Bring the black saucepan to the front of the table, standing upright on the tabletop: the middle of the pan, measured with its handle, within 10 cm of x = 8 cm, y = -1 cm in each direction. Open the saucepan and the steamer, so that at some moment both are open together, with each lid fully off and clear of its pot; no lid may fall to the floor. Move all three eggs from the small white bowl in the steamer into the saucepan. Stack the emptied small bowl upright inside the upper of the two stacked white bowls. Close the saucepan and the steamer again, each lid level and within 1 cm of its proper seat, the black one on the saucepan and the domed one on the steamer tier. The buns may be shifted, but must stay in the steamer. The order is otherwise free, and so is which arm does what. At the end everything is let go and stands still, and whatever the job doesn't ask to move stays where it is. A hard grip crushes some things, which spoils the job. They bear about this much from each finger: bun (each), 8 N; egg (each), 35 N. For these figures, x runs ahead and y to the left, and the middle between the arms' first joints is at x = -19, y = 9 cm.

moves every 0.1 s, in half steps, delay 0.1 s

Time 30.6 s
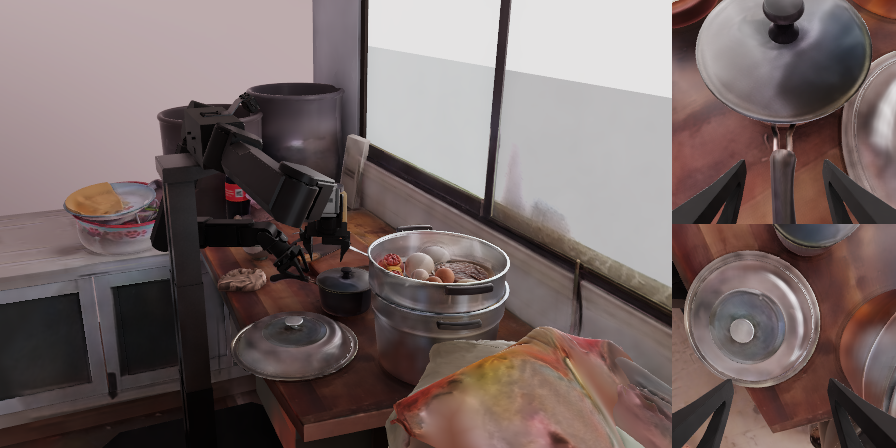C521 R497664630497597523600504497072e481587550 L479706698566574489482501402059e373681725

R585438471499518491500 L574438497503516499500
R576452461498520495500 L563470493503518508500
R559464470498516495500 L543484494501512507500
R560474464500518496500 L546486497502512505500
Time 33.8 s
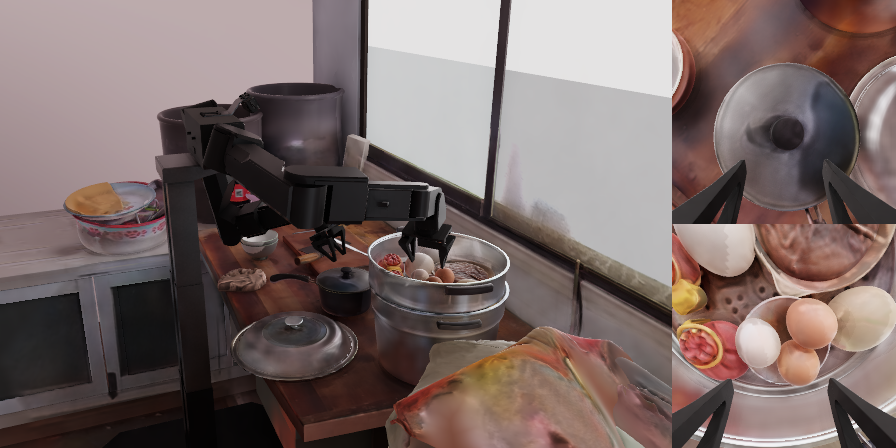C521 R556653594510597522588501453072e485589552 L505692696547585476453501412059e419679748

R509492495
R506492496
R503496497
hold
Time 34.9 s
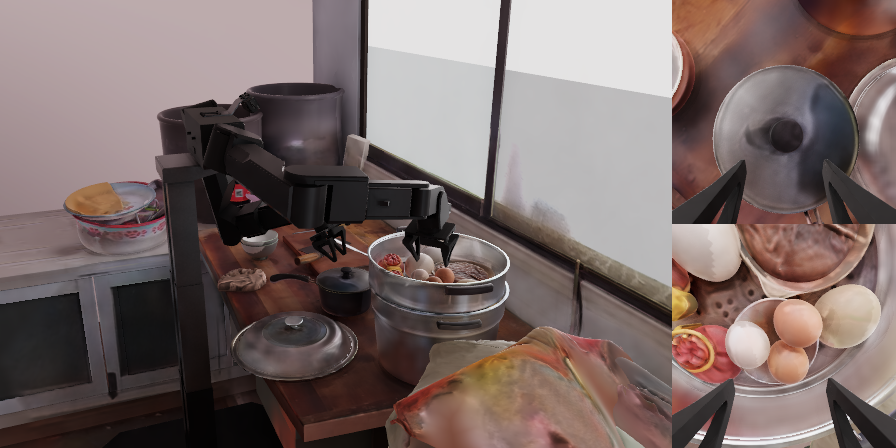C521 R559652592514597520585499447067e485589552 L506693695547585476453501412059e420679747

R526520532498530506500 L533550477
R510516530500514506500 L516544487
R508524529500512504500 L507534499
R512530520499520504500 L504522500e503496508
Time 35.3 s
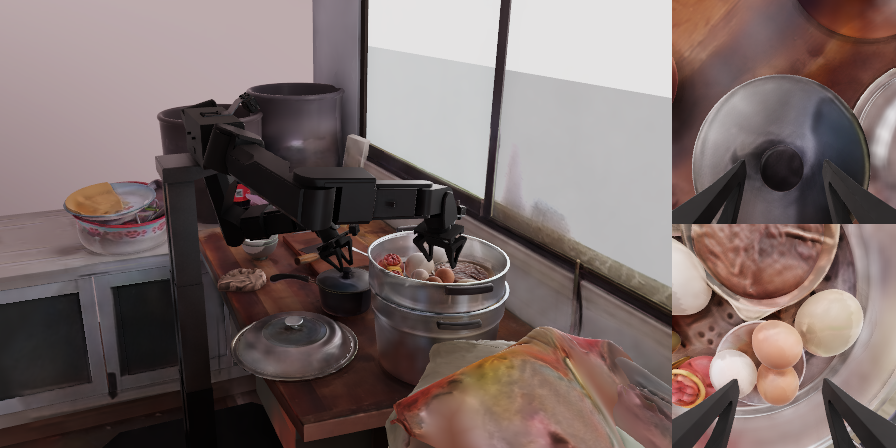C521 R565654595516598515573498432063e489591555 L510700692547585474453499412059e423679745

R511534526499516504500 L503526499e503496508
R498532521500506506500 L501518503
R491532512 L500512511
R490532503 L502506512
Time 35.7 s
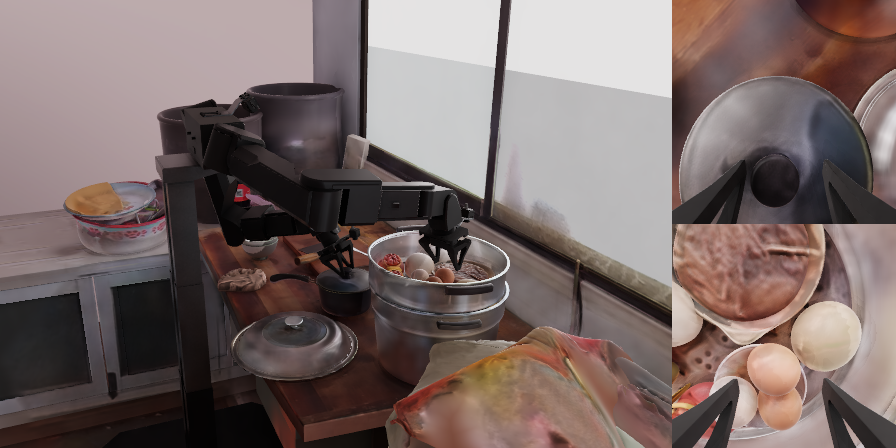C521 R569656598518598513566498425063e492592557 L511702690547584474452500412059e424679745

R492534503 L501504509
R492534503 L501504509
R494532500 L501504509
R494532500 L501504507
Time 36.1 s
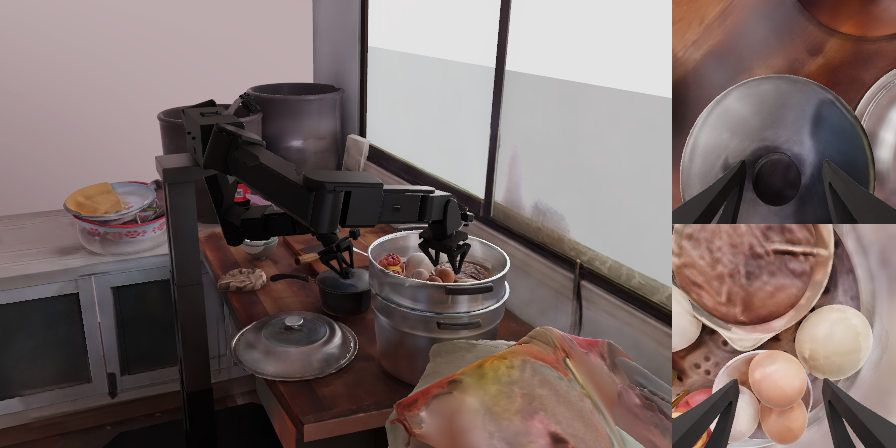C521 R569660600517597514566499425063e493593558 L511702691547584474452500412059e424679746

R494532500 L502502505
R493528501
R492522499
R491518496
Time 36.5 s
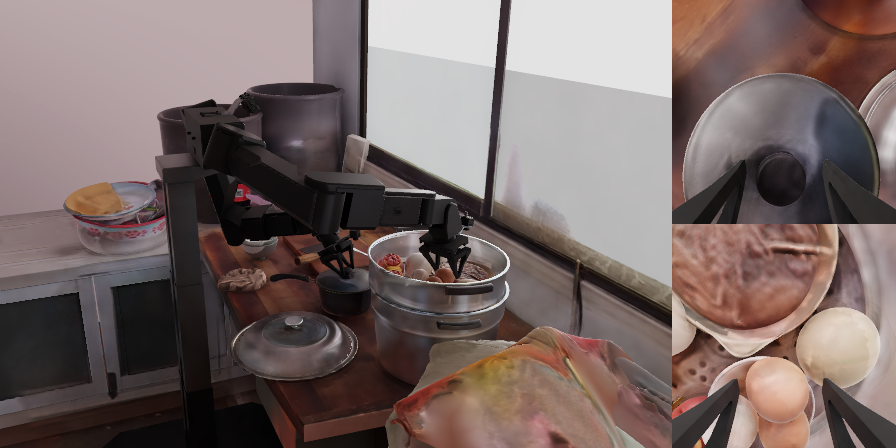C521 R569662600517598514566499425063e494594558 L511703691547585475453500412059e424679746

R491516496
R491516496
R492512499
R496504500
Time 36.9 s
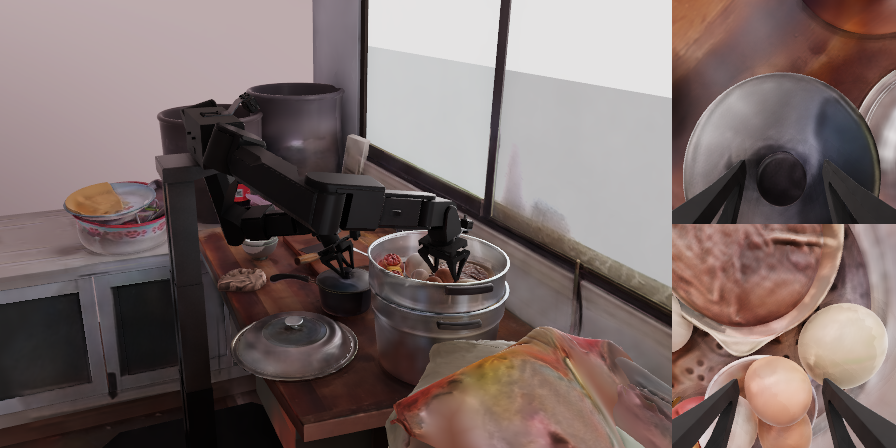C521 R568664599516598513566499425063e494594558 L511703691547585475453500412059e424679746

R497502501
hold
R499502502500500500495 L500500500500500500495
R500500500500500500495 L501500498500500500495
R500500500500500500492 L501500498500500500492
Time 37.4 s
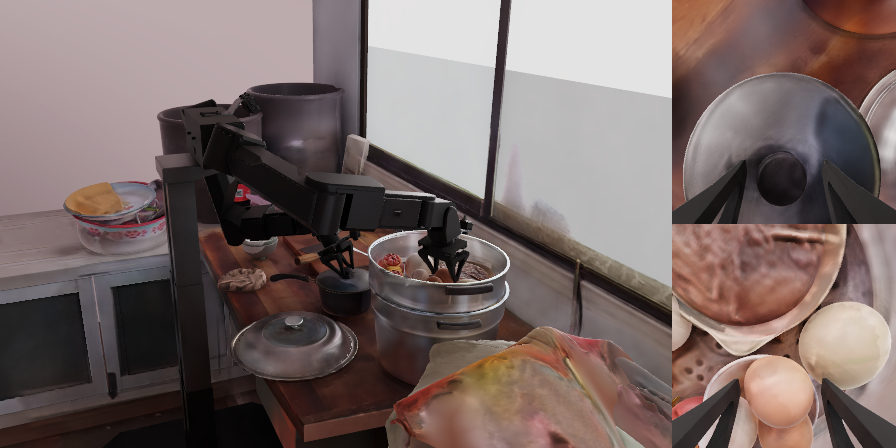C521 R568664599516598513566499425060e494594558 L511703691547585475453500412056e424679746

R500500500500500500492 L501500498500500500492
R500500500500500500492 L501498498498500499492
R500500500500500500492 L499498497498500499492
R500500500500500500492 L500500500500500500492
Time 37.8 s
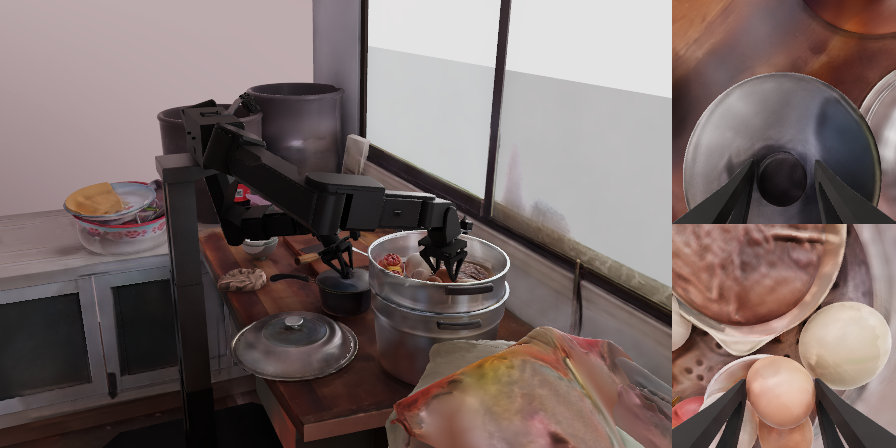C521 R568664599516598513566499425051e494594558 L511703691547585475453500412044e424679746

R500500500500500500495 L499500497500500500492
R500500500500500500495 L498500499500500500492
R500500500500500500506 L499500497500500500492
L498500499500500500492
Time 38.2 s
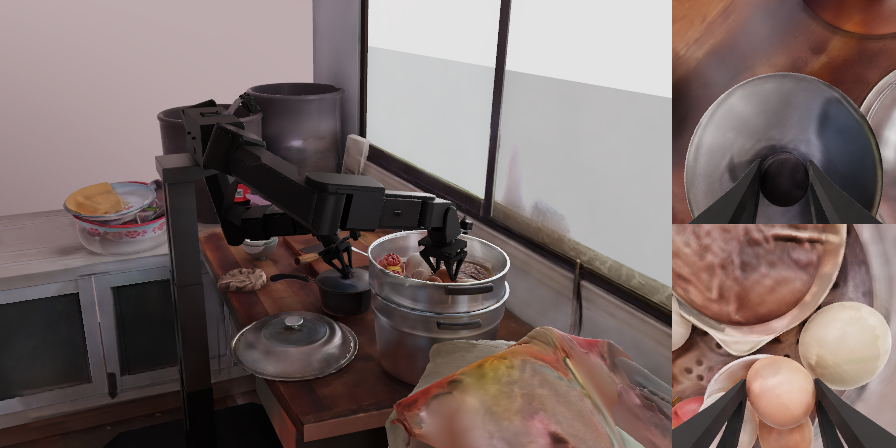C521 R568664599516598513566499425050e494594558 L511703691547585475453500412035e424679746

L499500497500500500495
L498500499500500500495
R498472499499498497500 L499470497500500500506
R495444496499496493500 L498440499
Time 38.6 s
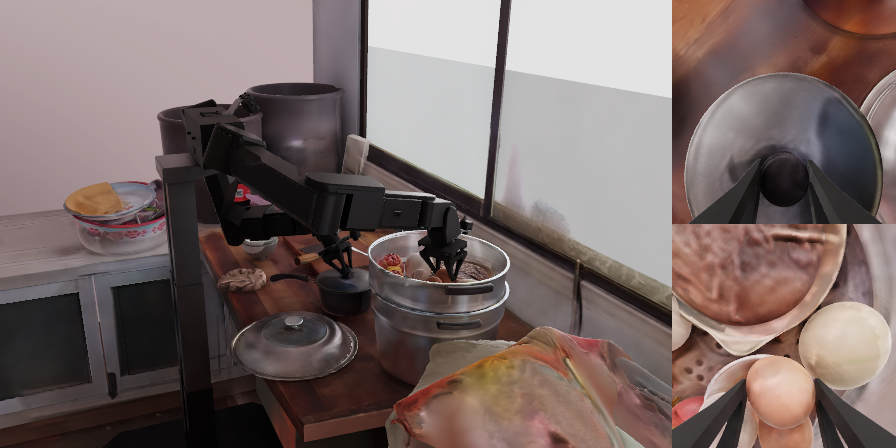C521 R568664599515598513566499425050e494594558 L510703692546585476453500412034e424679746

R483410506498492484500 L503406519497498497500
R473382513498492478500 L511376537496496490500
R457412526500492478500 L514396562497492486500
R451454543499490480500 L507436574500492489500e503476564
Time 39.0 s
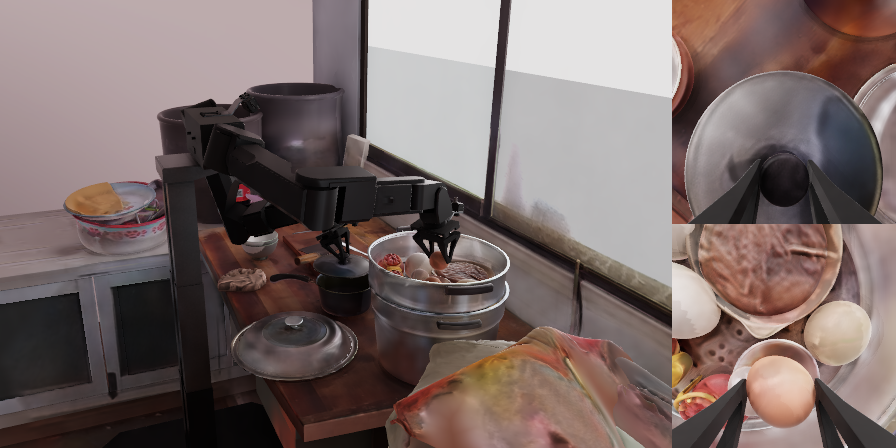C521 R564652602522597511569492428050e490591555 L509690696545586477455500411034e426677749

R440480554498488484500 L496470580501490496500e493474572
R454488535499492491500 L500476558503494497500
R451492530499492493500 L502470548500496496500
R451492530498496488500 L501468552496494494500
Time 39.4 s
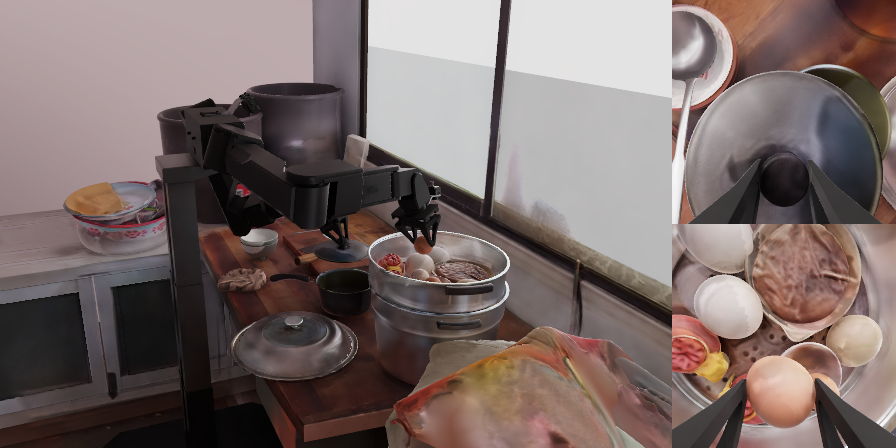C521 R556648612531594512572485432050e485589552 L508686710546587480460500408034e424673760

R439494540496492488500 L501466578500490494500e488468568
R449494531499492493500 L500476565502492494500e495464567
R452494535499492493500 L503474562505494493500
R451492532498496488500 L498472553500496496500
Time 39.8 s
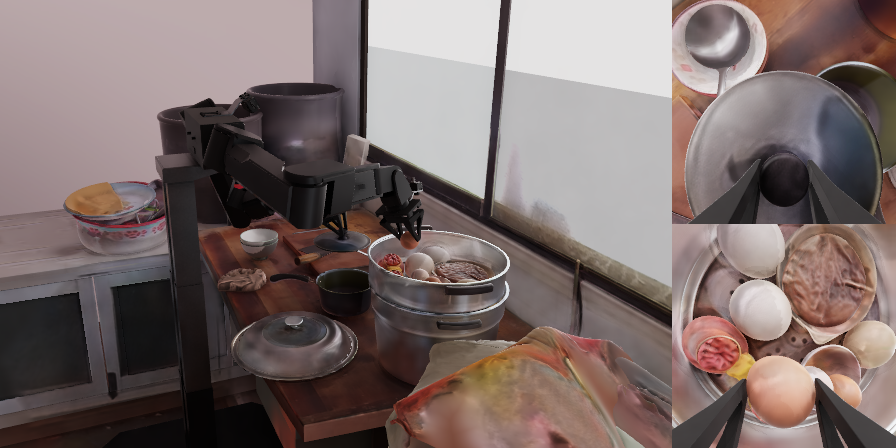C521 R548647619537592511573479435050e485589552 L508683723548586483466500406034e421669770

R437496546498490488500 L497472566500494496500
R449498536499492493500 L499476562501492496500e490462556
R450498538498492495500 L502474561501492496500e493454560
R451496543497494490500 L500470560504496495500
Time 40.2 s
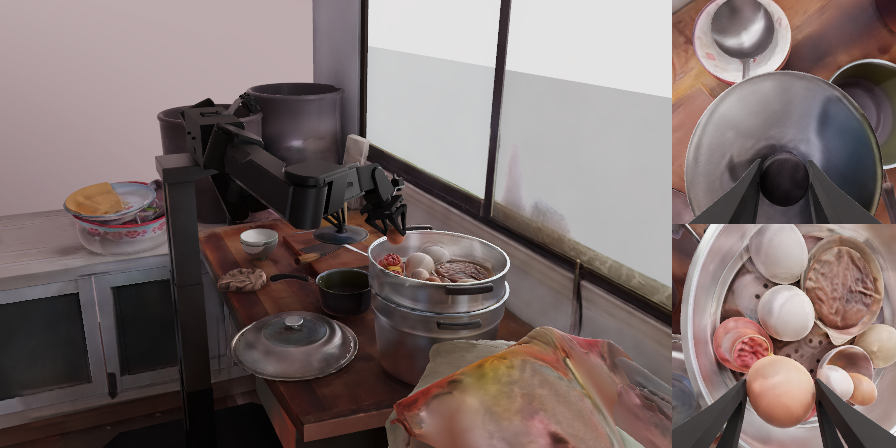C521 R540647625544589510572472437050e485589552 L507681734549586484471499404034e418664777

R437500565501488492500 L498472570501492496500
R448502555501486496500 L500476554501494496500
R454506551503490497500 L502478544501494496500e493462540
R457510548502498494500 L503480536e494458541
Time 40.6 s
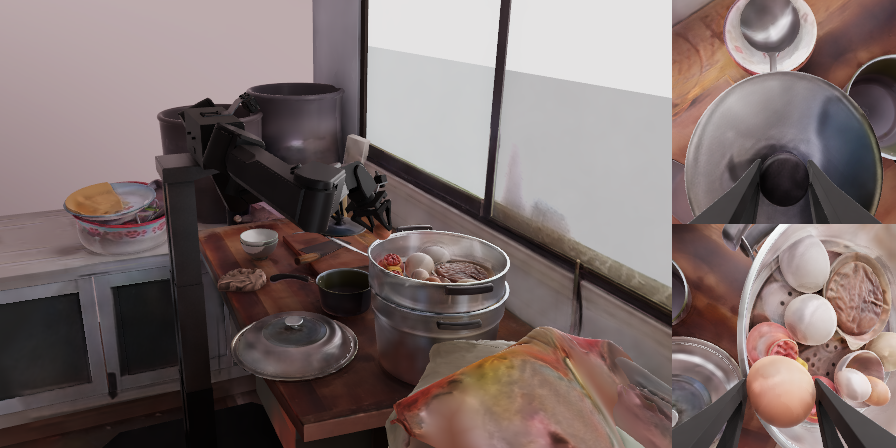C521 R532647634549587511572467439050e490593555 L506678744550586487475499403034e414658785

R440520569503492499500 L500480549506496496500
R453514552504490501500e539540533 L501486530
R464520548507496503500e534542533 L503490510e502478518
R475528546510506502500 L503494499e506476517
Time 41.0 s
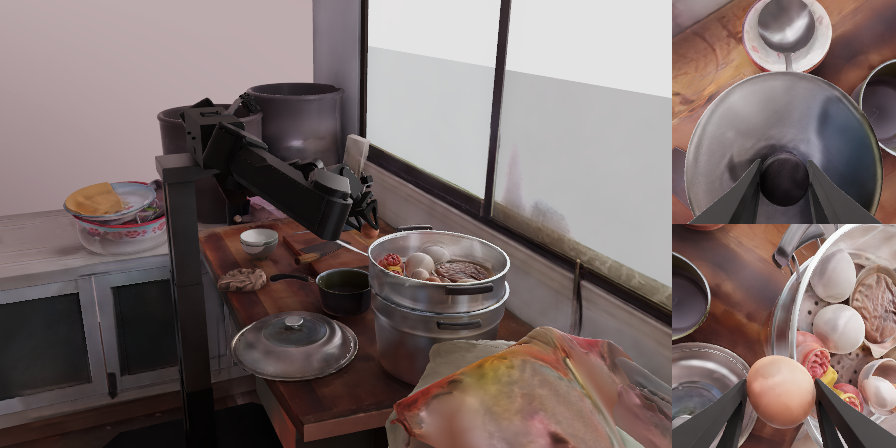C521 R524650643550585512572466439050e499600563 L506676750551585489478500402034e413653790

R466538570513502505500 L500492504
R468530548508498507500 L502488501
R479534537509502510500 L503488497
R492540536513512512500 L505488498e509480514
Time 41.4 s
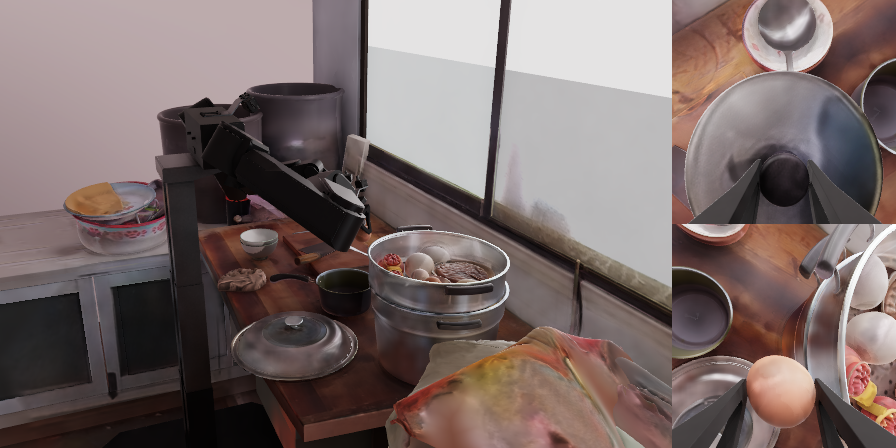C521 R520656653549585517571473435050e506610572 L506677751550586489478501403034e413651792

R486558552516510515500e528548554 L504490500e509476516
R494538536509506510500e523522539 L499496504
R497540525506508511500 L496506500
R506544533513514512500 L497506497
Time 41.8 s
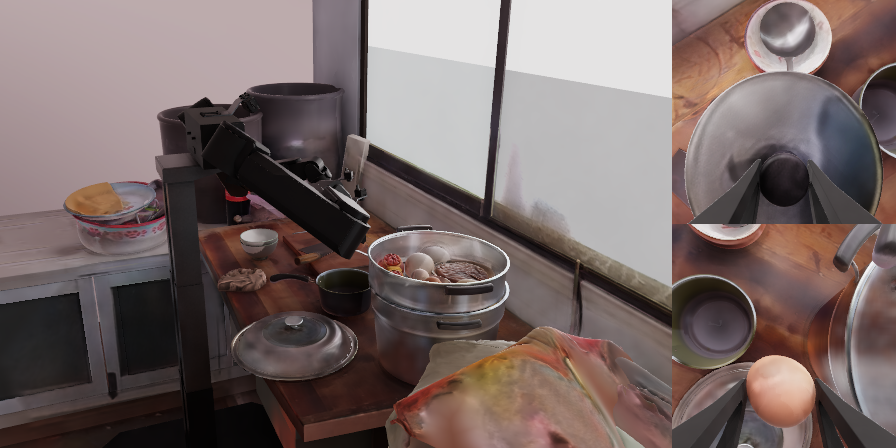C521 R517665660543588522569484429050e510618580 L507675751552585489477502403034e414648794

R501556546516514515500 L497506497
R499560547515516517500 L496506499e504482512
R504556543516518515500 L496504499e505478515
R504554545516516515500 L500496506
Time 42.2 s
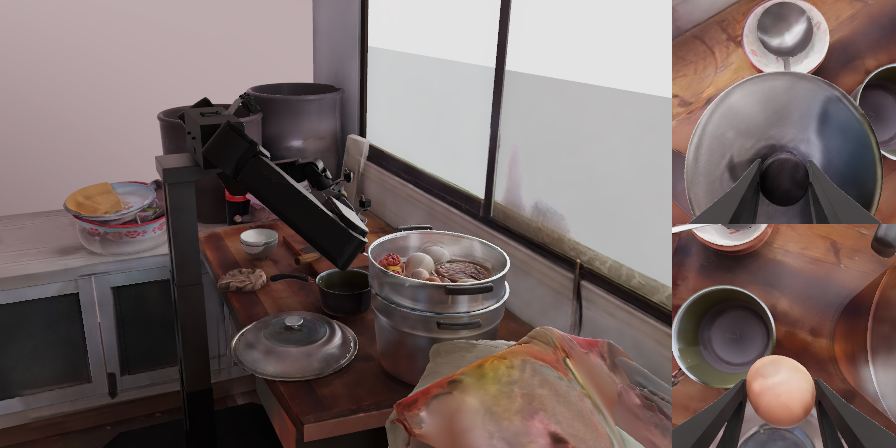C521 R516675669537589528563498422050e509628585 L506676750551585488477500403034e414648795

R503556542515516517500 L509488504
R506556543517518516500 L506492500
R507556542516518515500 L503496499
R502556539515516517500
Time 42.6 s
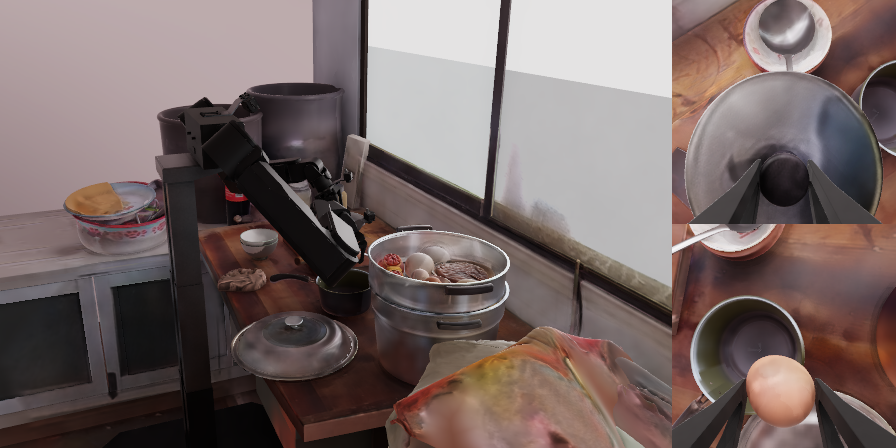C521 R516686678531588535554514417050e504641589 L506675751551585489477501403034e415646796

R505546536514514514500 Le507484509
R509538527511514511500 Le506482511
R508532523508512507500e471540514 L497502503
R506524517506510507500e476532512 L499504504
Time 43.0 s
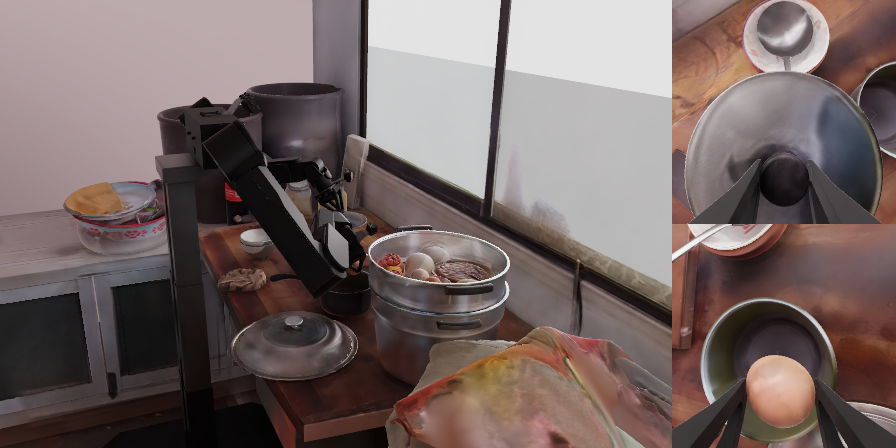C521 R516695684527587541546526415050e499651593 L506675750552585489477501403034e416644797

R505520515506508507500
R508514512507506505500
R510512508505506504500
R503512508504506506500 L497504501
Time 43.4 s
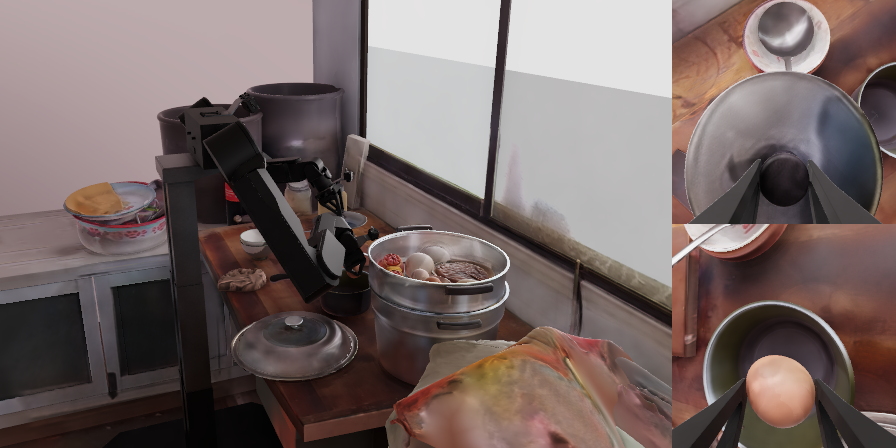C521 R516699687526587543542530414050e495655595 L506675751552585489477501403034e416644797

R502510512504504506500 Le503488508
R504510512505504504500 Le505486509
R504510510505504504500
R503506503503504503500 L503496499
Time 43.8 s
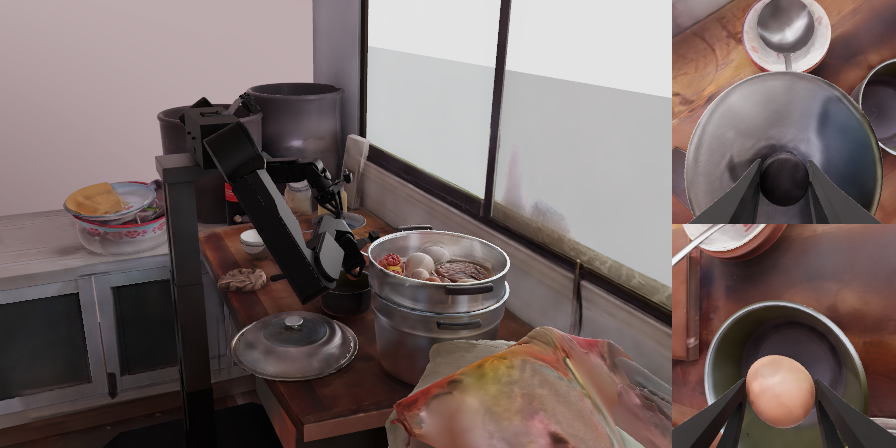C521 R516701689524586545540533414050e493657596 L506676751551585489477501403034e416642798

R504502500 L503496499
R504498500 L503494497
R506498500 L503496497
R504498501
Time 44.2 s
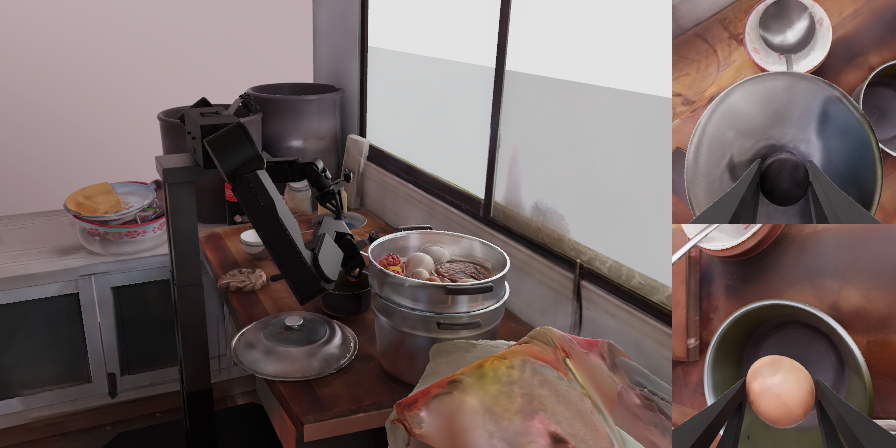C521 R515702689524586545539534414050e493658596 L506675751551585489478501403034e416642798

R504498500
hold
hold
hold
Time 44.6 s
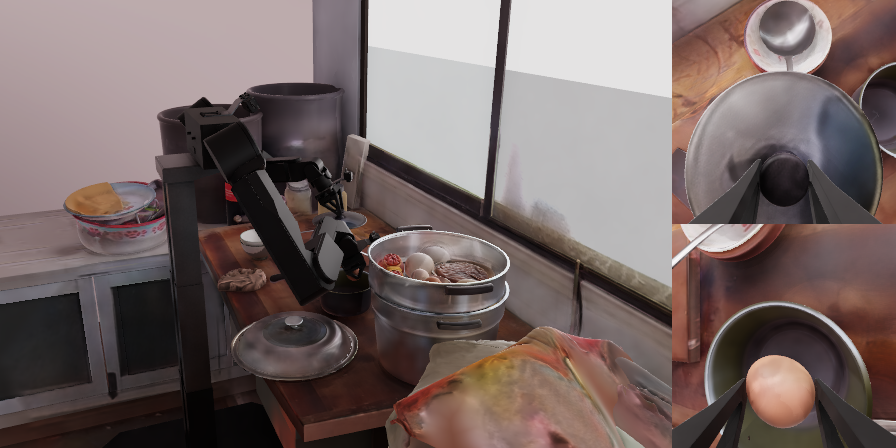C521 R516702689524586545538534414050e493658596 L506675751552585489478501403034e416642798

hold
R502516501490504498500
R504534501481508494500
R501554509472508489500
R506560511467510487500
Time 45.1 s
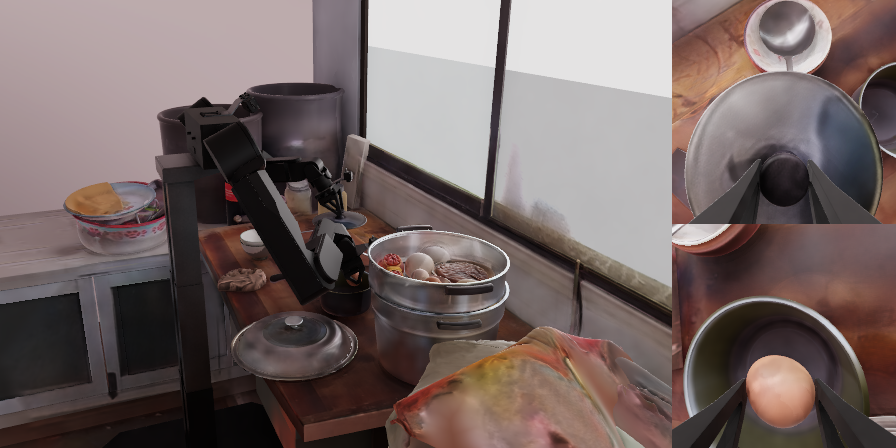C521 R516707688528589536534526409050e493660601 L506675751552585489478501403034e416642798

R507560509468508489500
R509554506470506488500
R513544499474508490500
R512536498478506491500e497512546
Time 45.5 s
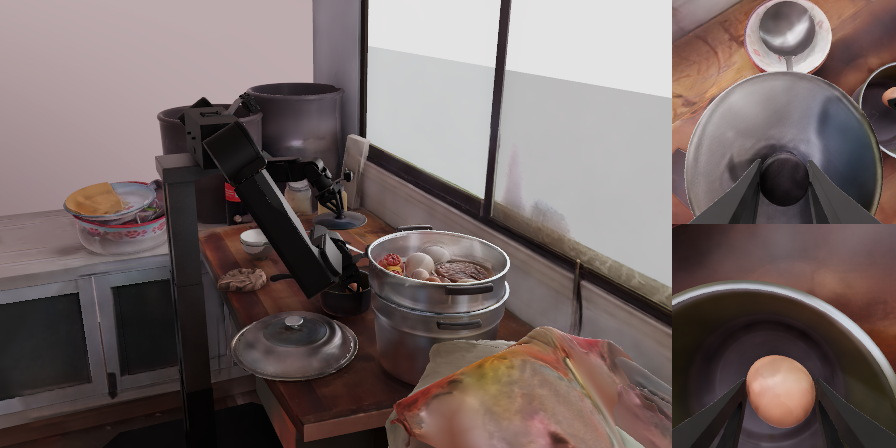C521 R516718689535592515528505404050e496662614 L506675751552585489478501403034e416642798

R514526501482504491500e491512538
R504532500485506494500
R504528495491504496500
R501522496494500498500
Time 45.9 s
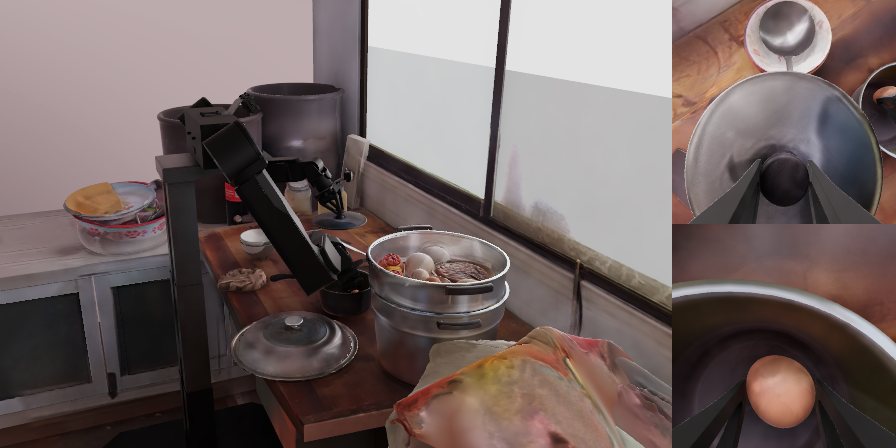C521 R518724690540592503523494403050e495664621 L506675751552585489478501403034e416642798

R500512494496500499514
R500506496498500499509
R500504496498498499506
hold
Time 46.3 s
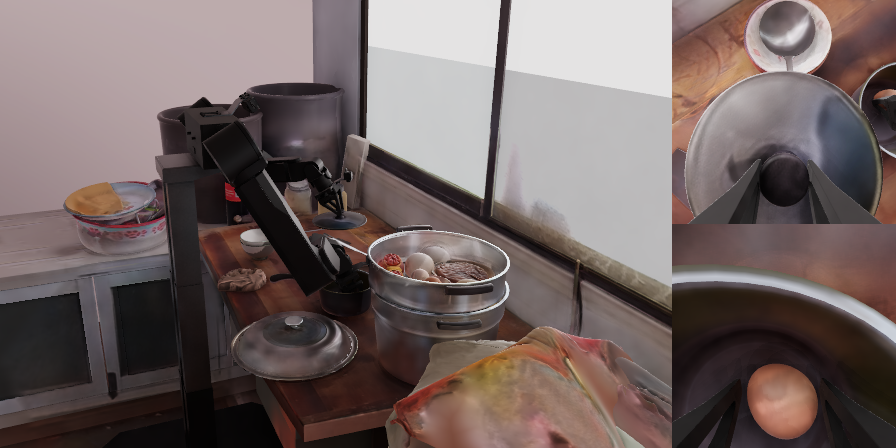C521 R518726690540592502523492403059e494665622 L506675751552585489478501403034e416642798

hold
hold
R501480498508496501500
R499460497517492505500
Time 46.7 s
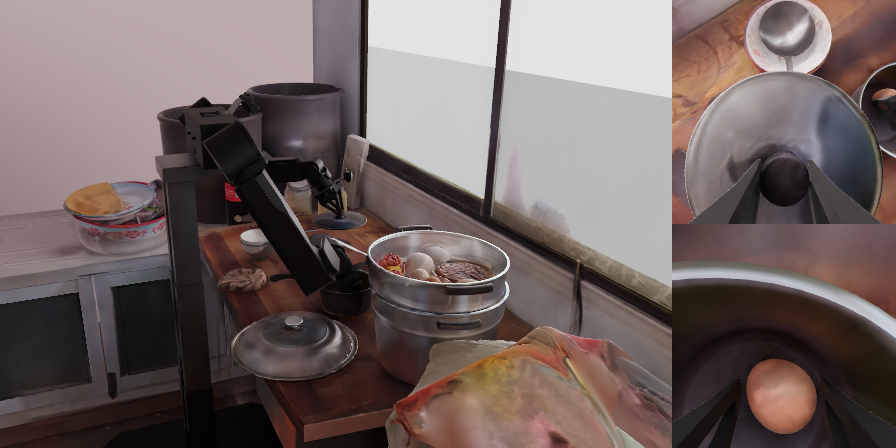C521 R518726690540592503524493403059e494665621 L506675751552585489478501403034e416642798

R496436494529490509500
R498428482532490511500e481494408
R497424481535488510500e471496405
R491426484537488510500
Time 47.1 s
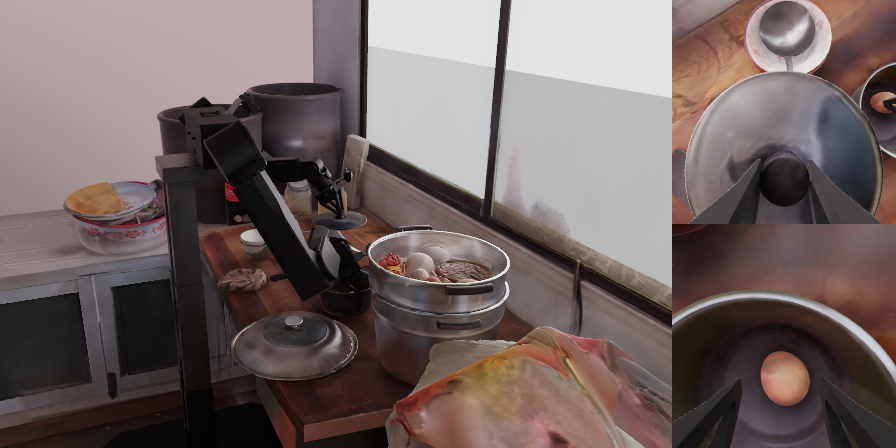C521 R516715692532592524533513406059e493663610 L506675751552585489478501403034e416642798

R495408464522482504500
R508390441507480492500
R513384430493476480500
R517386429483476474500
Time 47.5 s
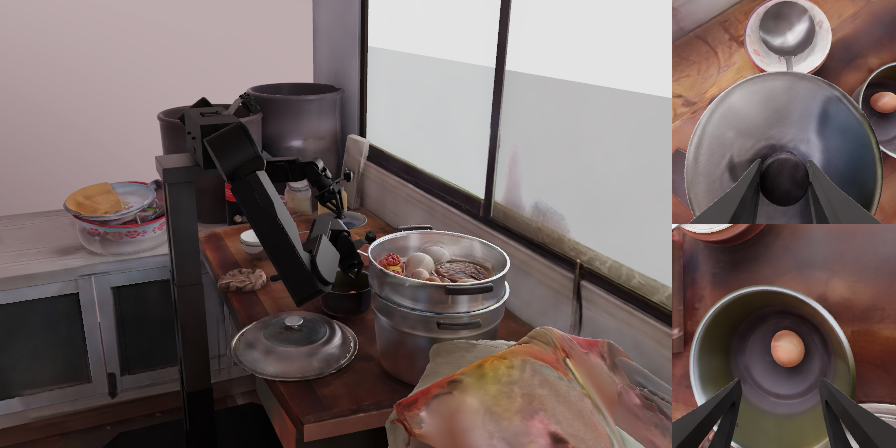C521 R514699684526589537543524413059e492657595 L506675751552585489478501403034e416642798

R510394431478474474500
R509400428476474473500e544406449
R510400426475476475500e534402447
R506404427475476477500
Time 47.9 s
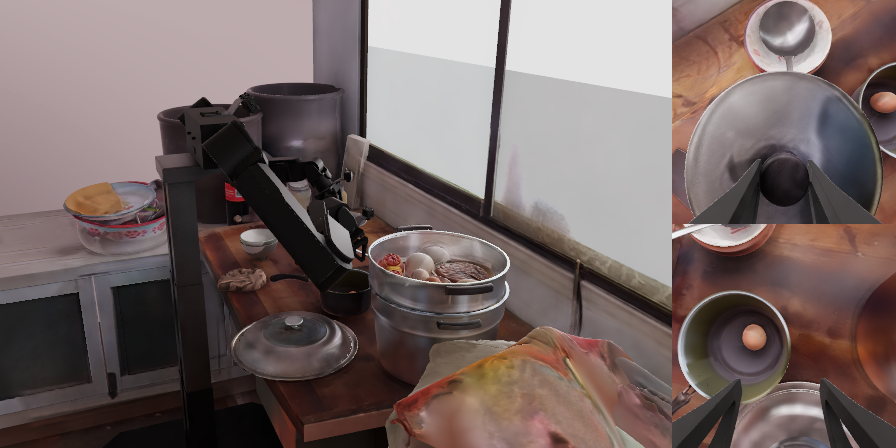C521 R516680671535590528559502420059e502640585 L506675751552585489478501403034e416642798

R513398425476476473500
R510400422475478475500
R517406414477480478500
R523410410480478481500e459368408
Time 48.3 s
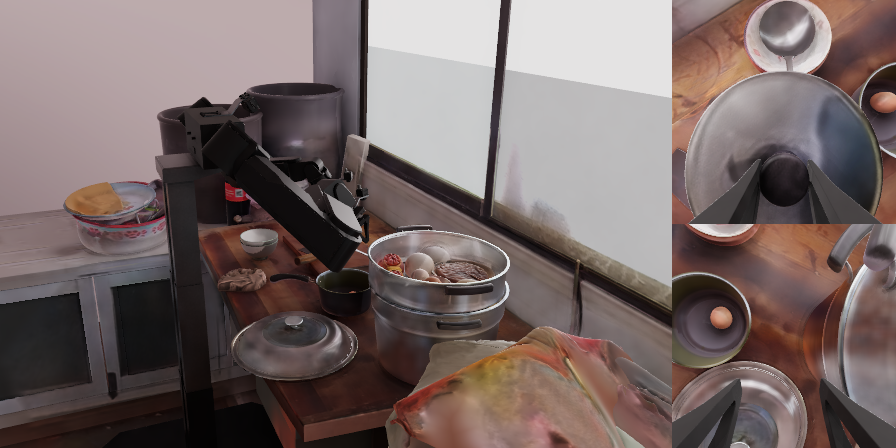C521 R518662658544588519571479433059e504621574 L506675751552585489478501403034e416642798

R533434407485488490514e442378408
R542448416490494492514
R534470425491494501510
R534474442494502498500
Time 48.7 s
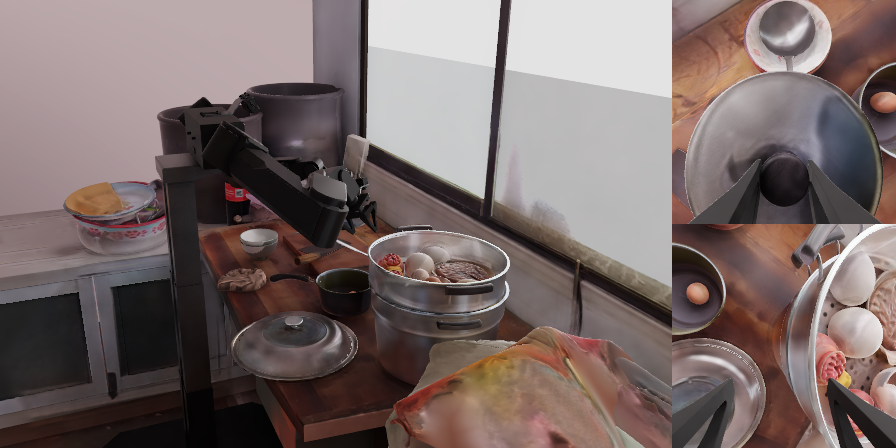C521 R521652645546587518578470445071e496602560 L506675751552585489478501403034e416642798

R548476439496506499500
R545490441500498506500
R561488417498506506500
R552486428497510503500
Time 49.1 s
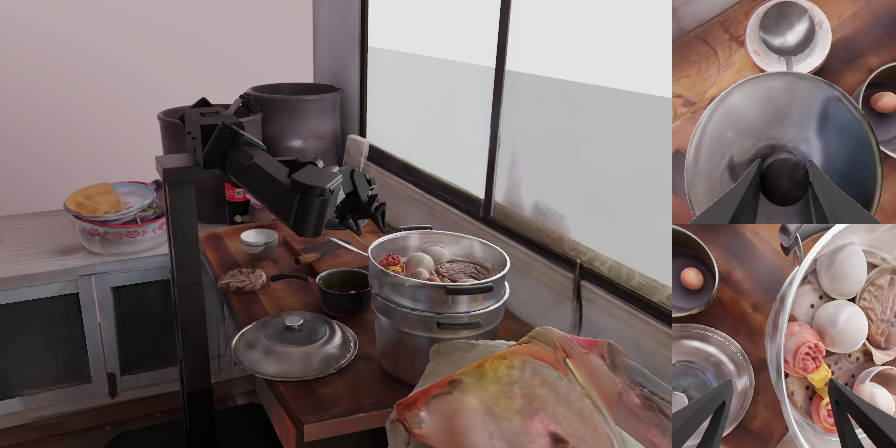C521 R527650635540589519583473451072e487593553 L506675751552585489478501403034e416642798

R549492442499508504500
R547496441503502510500
R562496419500506511500
R557490428498512506500
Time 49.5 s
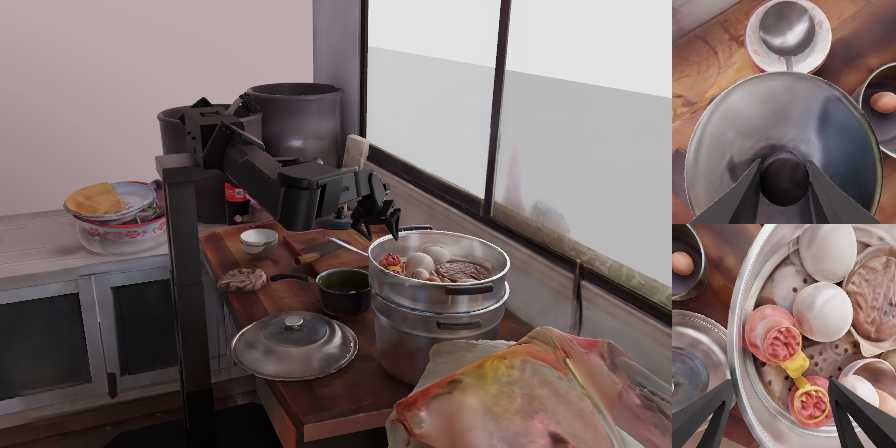C521 R534651626533592520586479453072e481589550 L506675751552585489478501403034e416642798

R551492436500510506500
R546496439503502510500
R559496422502506512500
R552492435501510507500
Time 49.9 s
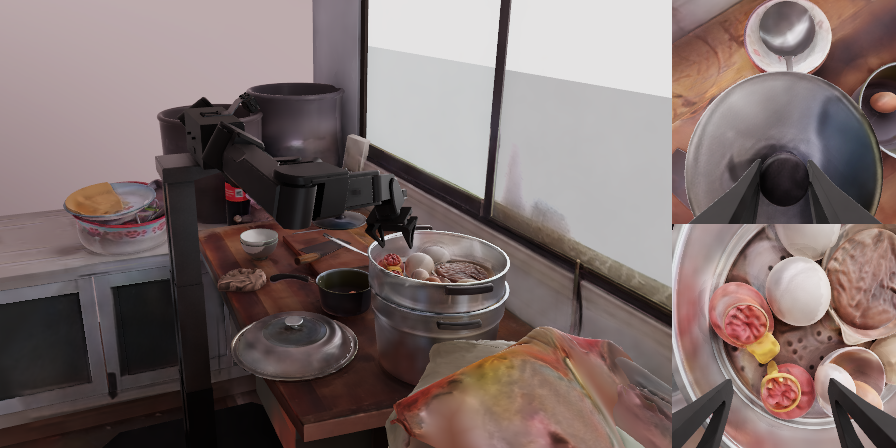C521 R541652616525595520588487455072e480588549 L506675751552585489478501403034e416642798

R552492441502508505500
R542494448503502510500
R550494445501506507500
R546494460502504505500
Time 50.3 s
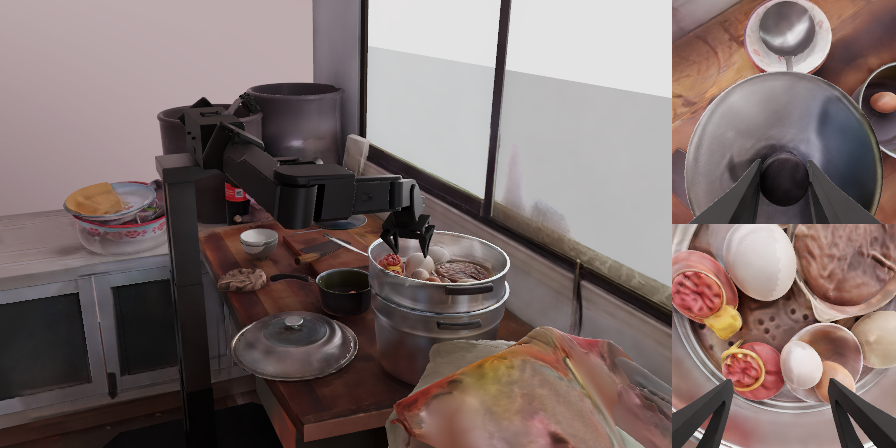C521 R549652604519596520588493453072e480588549 L506675751552585489478501403034e416642798

R531496476502502505500
R526494483503504503500
R523492485504502501500
R520492487504502501500
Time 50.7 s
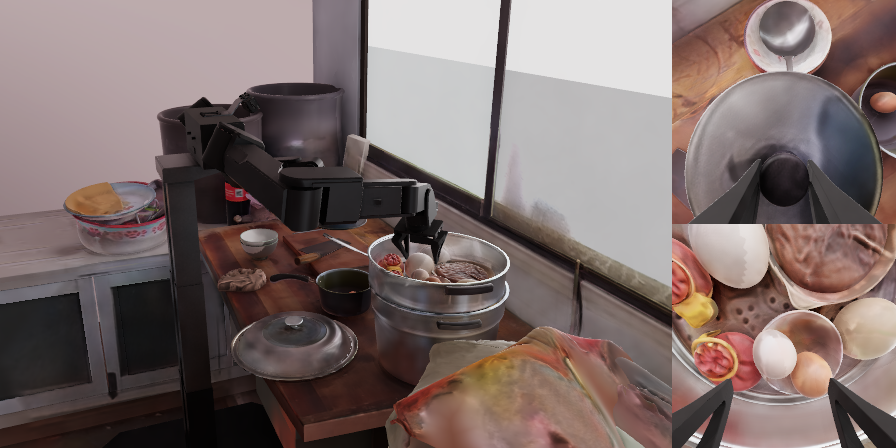C521 R554653598515597520588496453072e482590550 L506675751552585489478501403034e416642798

R519492490
R518492492504500501500
R517492494
R518492492504502501500
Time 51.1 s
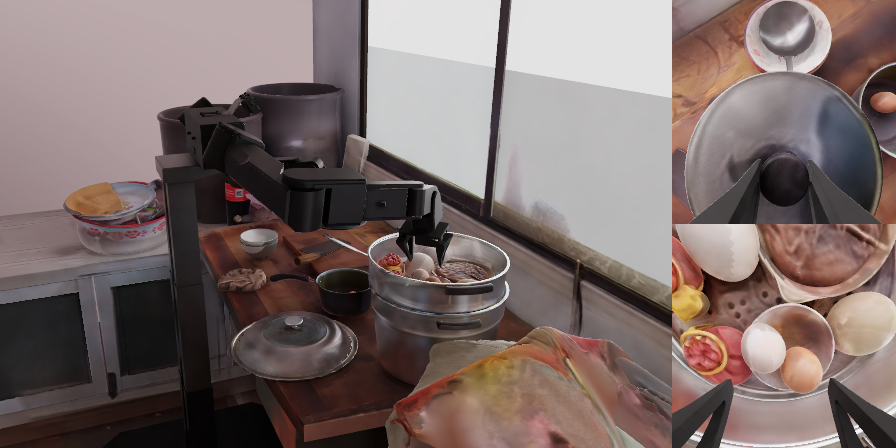C521 R556653596512597520588499453072e484590551 L506675751552585489478501403034e416642798

R513492494
R511492500
R507492505
R506492507
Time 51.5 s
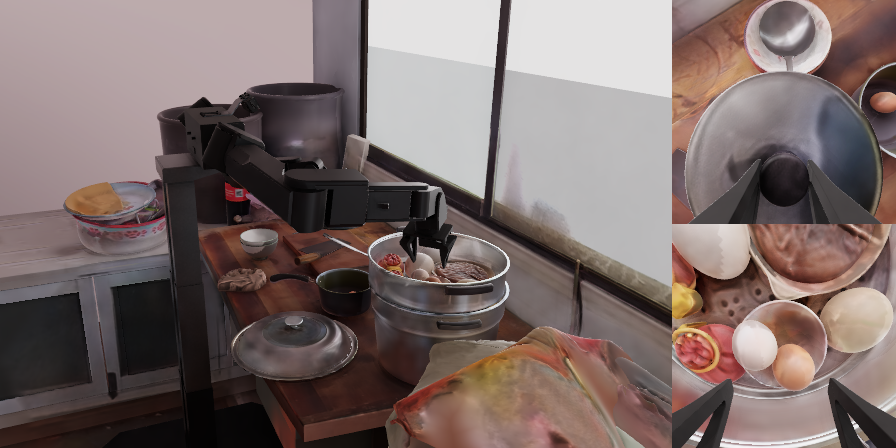C521 R557653594511597521588500452072e485591552 L506675751552585489478501403034e416642798

R506492507
R506492507
R505494504
R504496501
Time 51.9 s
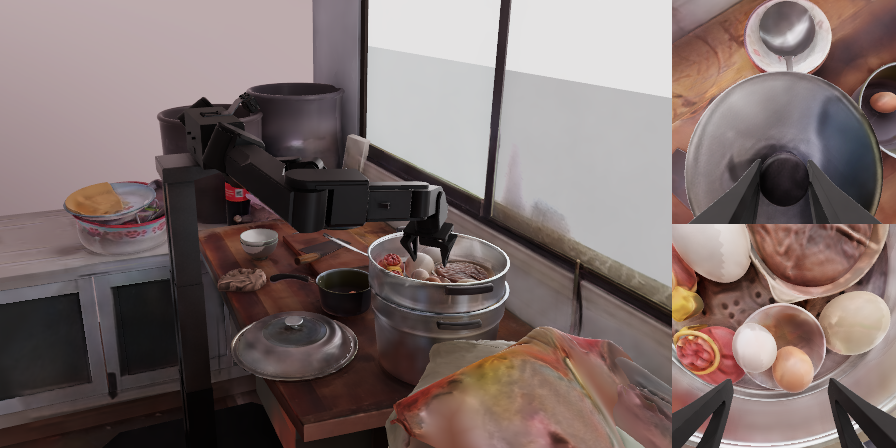C521 R558652595512597521588500452072e485591552 L506675751552585489478501403034e416642798

hold
hold
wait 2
R499502504499490504495
R495506507497482507495
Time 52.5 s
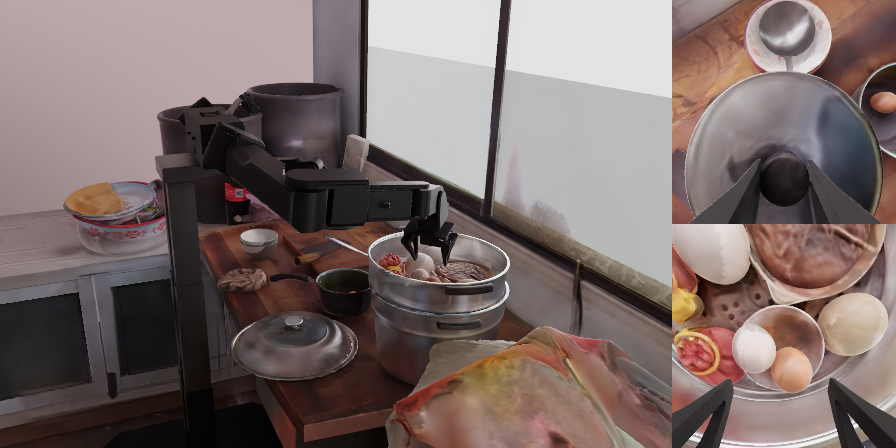C521 R558652595511597521589500454072e486591552 L506675751552585489478501403034e416642798

R497512512497476512492
R496516511496470516492
R499518508496470516493
R497522507496470516500
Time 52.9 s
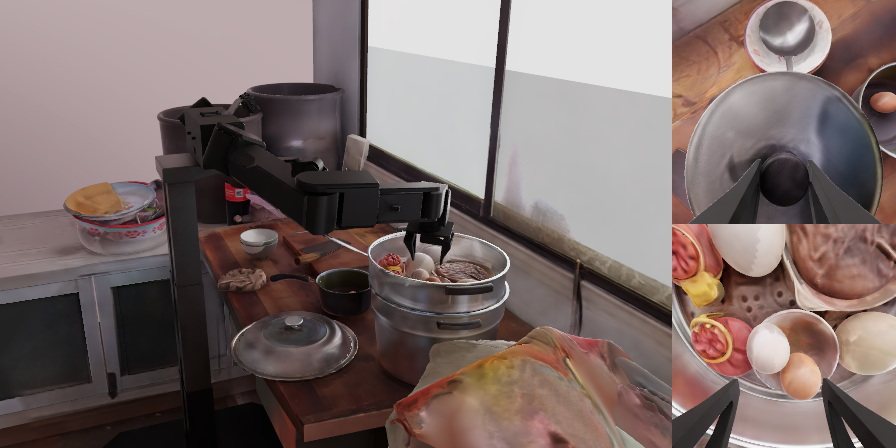C521 R556653598499598521596507474062e491593556 L506675751552585489478501403034e416642798

R496522505494472515500
R496520505493470517500e548486543
R493530506494472515500e547482545
R496534500491478512500
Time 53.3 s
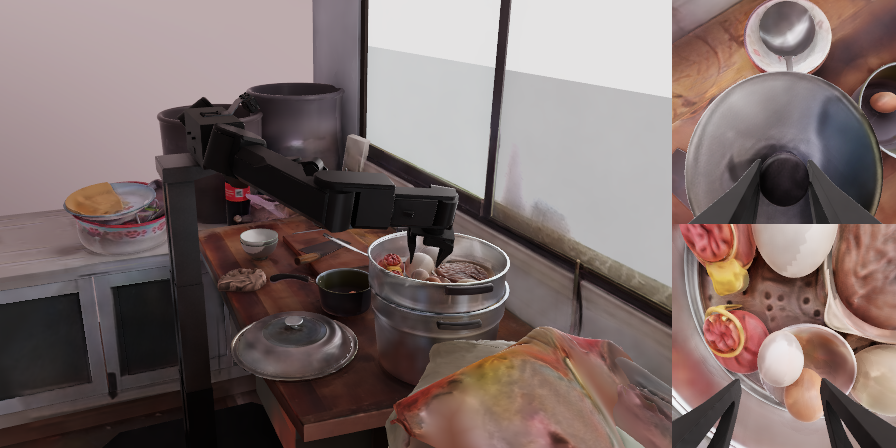C521 R555656601484597517599517497060e500594563 L506675751552585489478501403034e416642798

R491536496494486510500
R490534494494494509500
R489530496
R488532493e503494503
